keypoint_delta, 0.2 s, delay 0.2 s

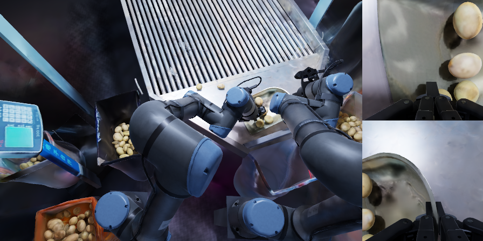R 502 912 508, -6 94 34, 99 1 17, 7. L 346 967 433, 49 87 11, 85 -50 19, 1. Camera 1014, 0 92 40, 100 0 0

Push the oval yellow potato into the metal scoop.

R504494501500500499486501496 L490485497496502499504498501
